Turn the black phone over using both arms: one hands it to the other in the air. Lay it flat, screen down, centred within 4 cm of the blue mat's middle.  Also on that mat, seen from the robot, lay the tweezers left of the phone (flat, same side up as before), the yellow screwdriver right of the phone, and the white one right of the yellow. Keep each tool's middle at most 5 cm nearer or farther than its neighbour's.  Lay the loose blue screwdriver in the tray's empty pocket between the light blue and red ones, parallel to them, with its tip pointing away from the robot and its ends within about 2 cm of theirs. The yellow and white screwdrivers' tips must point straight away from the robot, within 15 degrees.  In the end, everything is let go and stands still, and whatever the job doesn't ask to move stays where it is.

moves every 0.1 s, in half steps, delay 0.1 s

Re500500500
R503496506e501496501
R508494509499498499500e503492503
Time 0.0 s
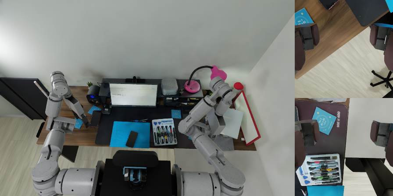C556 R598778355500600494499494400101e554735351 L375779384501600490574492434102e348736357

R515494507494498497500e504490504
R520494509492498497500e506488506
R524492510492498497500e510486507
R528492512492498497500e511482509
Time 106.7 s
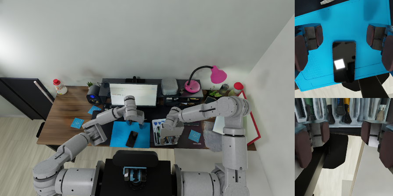C556 R536821357500600493600501504068e578648334 L471815392503600509594501466095e402747358

hold
hold
L500500500500500500506
hold
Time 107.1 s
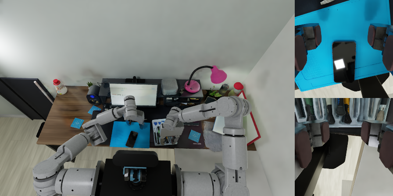C556 R536821357500600493600501504068e578648334 L471815392503600509594501466095e402747358

hold
hold
hold
hold
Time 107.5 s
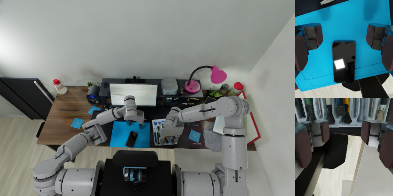C556 R536821357500600493600501504068e578648334 L471815392503600509594501466095e402747358

hold
hold
hold
hold
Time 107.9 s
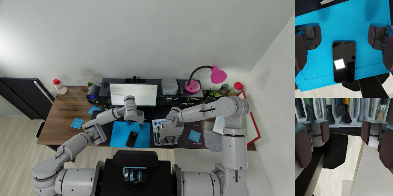C556 R536821357500600493600501504068e578648334 L471815392503600509594501466097e402747358

hold
L500500500500500500505
hold
hold
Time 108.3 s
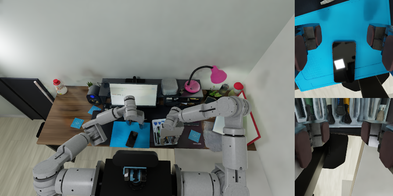C556 R536821357500600493600501504068e578648334 L471815392503600509594501466095e402747358

L500500500500500500507
hold
hold
L500500500500500500505
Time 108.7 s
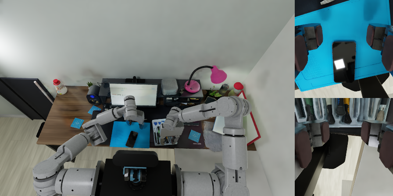C556 R536821357500600493600501504068e578648334 L471815392503600509594501466095e402747358

hold
hold
L500500500500500500505
hold
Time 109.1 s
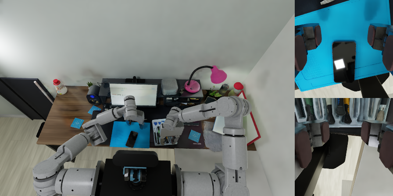C556 R536821357500600493600501504068e578648334 L471815392503600509594501466095e402747358

hold
hold
hold
hold
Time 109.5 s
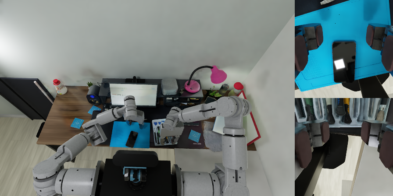C556 R536821357500600493600501504068e578648334 L471815392503600509594501466094e402747358

hold
hold
L500500500500500500505
hold
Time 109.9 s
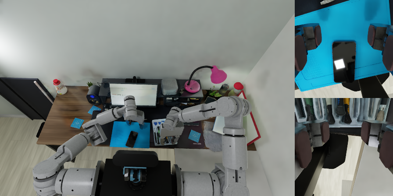C556 R536821357500600493600501504068e578648334 L471815392503600509594501466096e402747358

hold
L500500500500500500506
hold
hold
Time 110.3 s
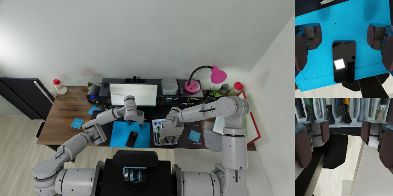C556 R536821357500600493600501504068e578648334 L471815392503600509594501466093e402747358

L500500500500500500507
hold
hold
L500500500500500500506
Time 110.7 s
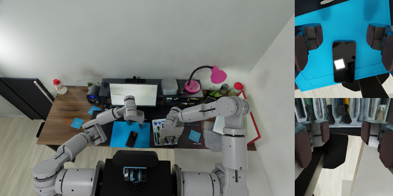C556 R536821357500600493600501504068e578648334 L471815392503600509594501466095e402747358

hold
hold
R500502500500500500463
R500504500500500500463
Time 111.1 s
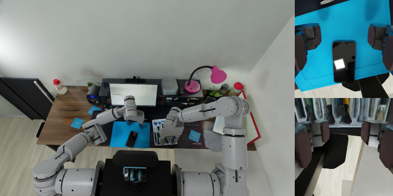C556 R536821357500600493600501504049e578648334 L471815392503600509594501466095e402747358

R501504501
R501504501
R501504501500498500500
R503506500
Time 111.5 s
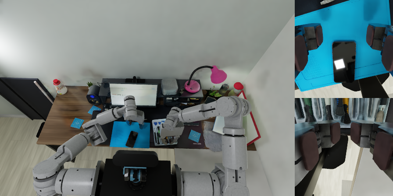C556 R536821357500600493600501504030e578648334 L471815392503600509594501466094e402747358

R503504500
R501502501
R501504501e487498496 L500500500500500500505
R503506500500498500500e484498496
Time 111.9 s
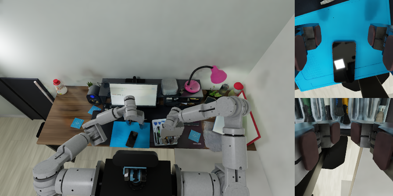C556 R537822357500600493600501505031e578648334 L471815392503600509594501466097e402747358

R503504500
R501504501 L500500500500500500506
R501504501500498500500
hold
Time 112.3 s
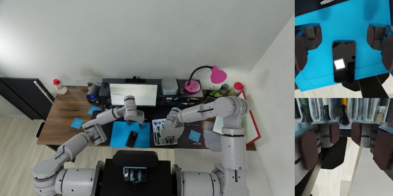C556 R537823358500600493600500506032e576648334 L471815392503600509594501466093e402747358

R501504501 L500500500500500500507
R500506500
R500506500
R503504500499498501500 L500500500500500500506
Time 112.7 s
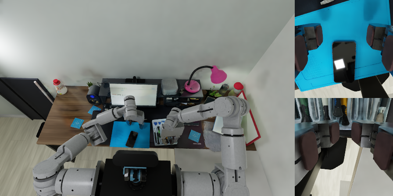C556 R537824358500600493600501506032e576649335 L471815392503600509594501466095e402747358

R503504500
R500506500e480498494
R500506500e476496493
R500504503
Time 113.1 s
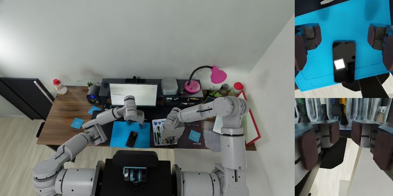C556 R538825358499600492600501507031e575649335 L471815392503600509594501466095e402747358

R500504500
R500504500
R500504500
hold
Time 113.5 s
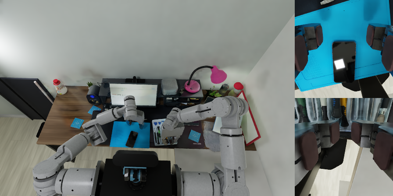C556 R538825358499600492600501507030e574649335 L471815392503600509594501466095e402747358

R500504500
R500506500
R500506500 L500500500500500500505
R500504500
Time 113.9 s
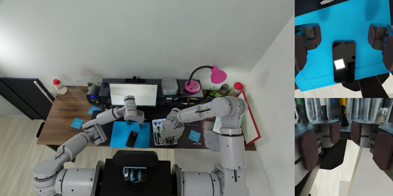C556 R538826358499600492600501507030e574650335 L471815392503600509594501466097e402747358

R500504500
R500506500 L500500500500500500506
R500504500
R500504500e489498497
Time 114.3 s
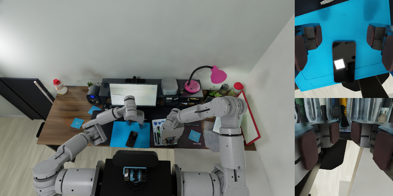C556 R538827358499600492600501507031e573650335 L471815392503600509594501466093e402747358

R500500500 L500500500500500500507
R500500500
R499500499
R500498500 L500500500500500500505
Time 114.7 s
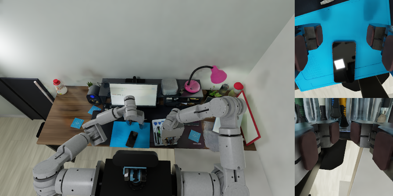C556 R538827358500600492600501507030e572650335 L471815392503600509594501466095e402747358

R500496500
R500496500
R500496500
hold
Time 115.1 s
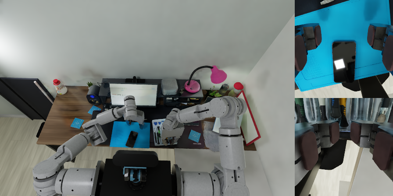C556 R538827358500600492600501507030e572650334 L471815392503600509594501466094e402747358

hold
hold
hold
L500500500500500500505
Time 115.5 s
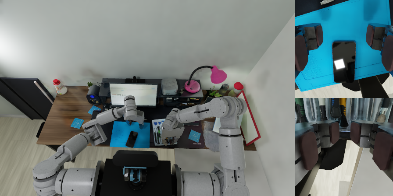C556 R538827358500600492600501507030e572649334 L471815392503600509594501466094e402747358

hold
hold
L500500500500500500505
hold
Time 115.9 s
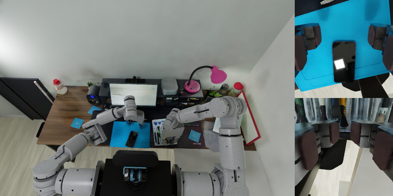C556 R538827358500600492600501507030e572649334 L471815392503600509594501466096e402747358

hold
L500500500500500500507
hold
hold
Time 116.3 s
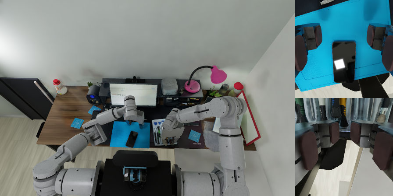C556 R538827358500600492600501507030e572649334 L471815392503600509594501466093e402747358

L500500500500500500506
hold
hold
L500500500500500500505
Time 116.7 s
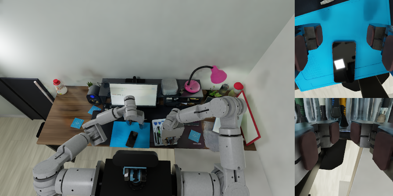C556 R538827358500600492600501507030e572649334 L471815392503600509594501466095e402747358

hold
hold
hold
hold
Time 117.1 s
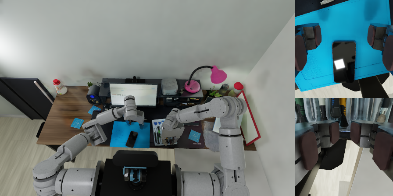C556 R538827358500600492600501507030e572649334 L471815392503600509594500466095e402747358

hold
hold
hold
L500500500500500500505
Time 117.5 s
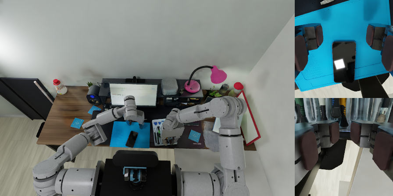C556 R538827358500600492600501507030e572649334 L471815392503600509594500466094e402747358

hold
hold
L500500500500500500505
hold
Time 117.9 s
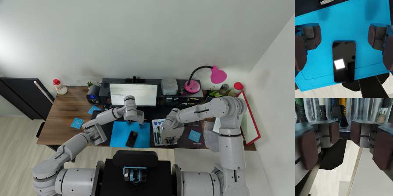C556 R538827358500600492600501507030e572649334 L471815392503600509594500466097e402747358

hold
L500500500500500500506
hold
hold
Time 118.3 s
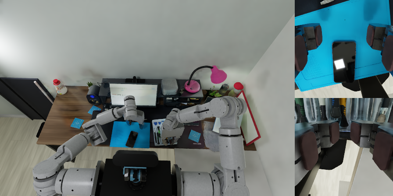C556 R538827358500600492600501507030e572649334 L471815392503600509594500466093e402747358

L500500500500500500507
hold
hold
L500500500500500500505
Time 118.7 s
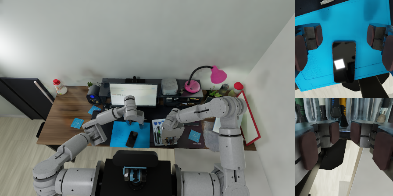C556 R538827358500600492600501507030e572649334 L471815392503600509594500466096e402747358

hold
hold
hold
hold
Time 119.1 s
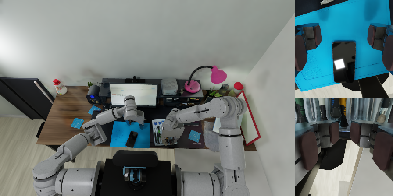C556 R538827358500600492600501507030e572649334 L471815392503600509594500466095e402747358

hold
hold
hold
L500500500500500500505
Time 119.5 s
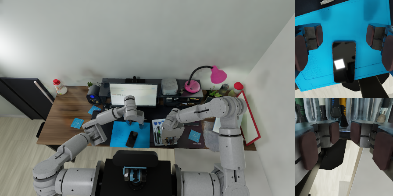C556 R538827358500600492600501507030e572649334 L471815392503600509594500466095e402747358

hold
hold
L500500500500500500506
R500498500
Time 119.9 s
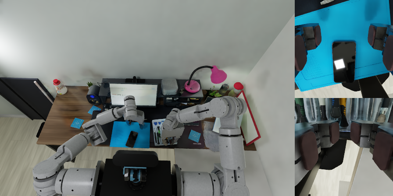C556 R538827358500600492600501507030e572649334 L471815392503600509594500466097e402747358

R500496500
R499498501 L500500500500500500506
R500498503
R499500504
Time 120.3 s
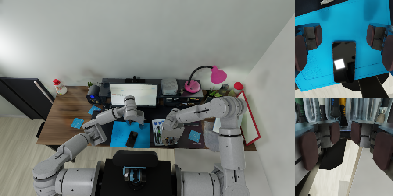C556 R538826358500600492600501507031e572649334 L471815392503600509594500466093e402747358

R499500507 L499500499500500500506
R499500504 L500500500
R499500504
R499500504
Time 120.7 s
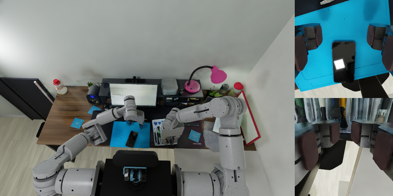C556 R538826359500600492600501507031e572650334 L471815392503600509594500467096e402747358

R499500504
R499500504
R499498504
R499500504
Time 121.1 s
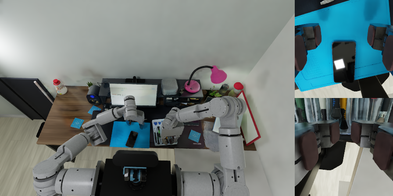C556 R538826359500600492600501507031e572650335 L471815392503600509594500467094e402747358

R499500504
R500500506
R500500506
L499500499500500500505
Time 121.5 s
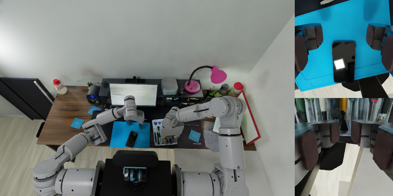C556 R537826360500600492600501507031e572650335 L471815392503600509594500467095e402747358

R499500504
R499500504
R499500504 L500500500500500500507
R499500504
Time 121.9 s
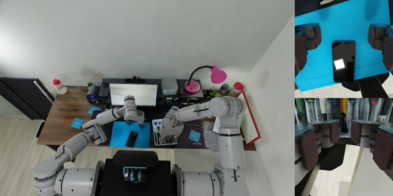C556 R537826361500600492600501507031e572651336 L472815392503600509594500466096e402747358

R499498504
R499498504 L500500500500500500506
R500500506
R500500506
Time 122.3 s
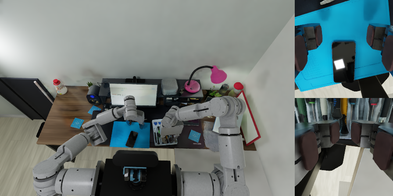C556 R537826362500600492600501507031e572651336 L472815392503600509594500466093e402747358

R499500504 L500500500500500500505
R499500504
hold
L500500500500500500505
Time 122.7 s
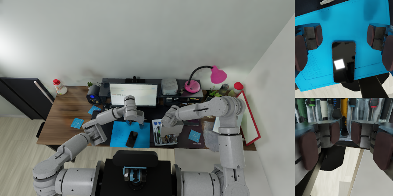C556 R537826363500600492600501507031e572651336 L472815392503600509594500466095e402747358

hold
hold
hold
hold
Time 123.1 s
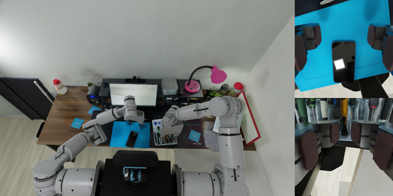C556 R537826363500600492600501507031e572652336 L472815392503600509594500466095e402747358

hold
hold
hold
L500500500500500500505
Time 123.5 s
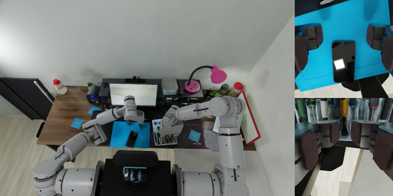C556 R537826363500600492600501507031e572652336 L472815392503600509594500466095e402747358

hold
hold
L500500500500500500506
hold
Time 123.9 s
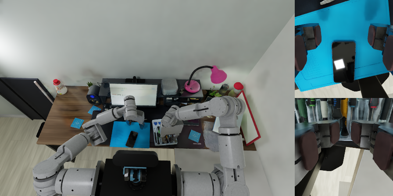C556 R537826363500600492600501507031e572652336 L472815392503600509594500466096e402747358

hold
L500500500500500500507
hold
hold
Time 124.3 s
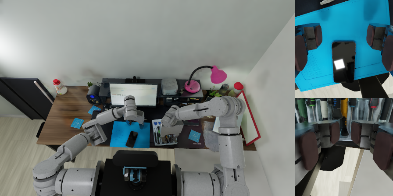C556 R537826363500600492600501507031e572652336 L472815392503600509594500466093e402747358

L500500500500500500506
hold
hold
hold
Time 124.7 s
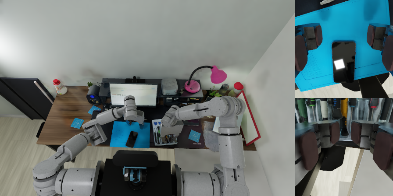C556 R537826363500600492600501507031e572652336 L472815392503600509594500466096e402747358

hold
hold
hold
hold
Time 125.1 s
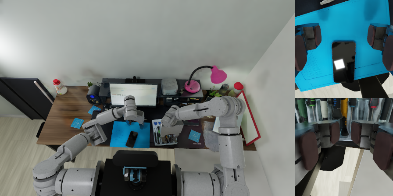C556 R537826363500600492600501507031e572652336 L472815392503600509594500466095e402747358

hold
hold
hold
L500500500500500500505
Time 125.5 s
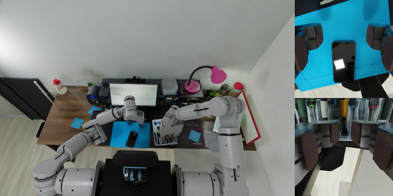C556 R537826363500600492600501507031e572652336 L472815392503600509594500466095e402747358

hold
hold
L500500500500500500506
hold
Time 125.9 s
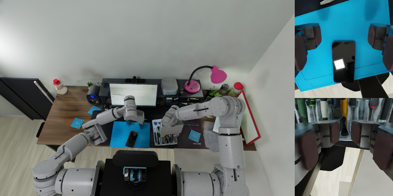C556 R537826363500600492600501507031e572652336 L472815392503600509594500466096e402747358

hold
L500500500500500500507
hold
hold
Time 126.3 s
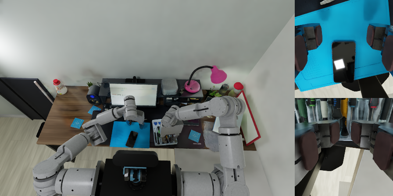C556 R537826363500600492600501507031e572652336 L472815392503600509594500466093e402747358

L500500500500500500505
hold
hold
L500500500500500500505
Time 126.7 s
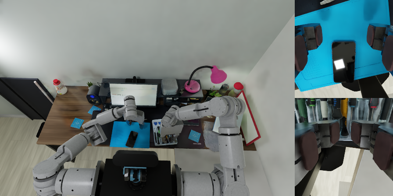C556 R537826363500600492600501507031e572652336 L472815392503600509594500466095e402747358

hold
hold
hold
hold
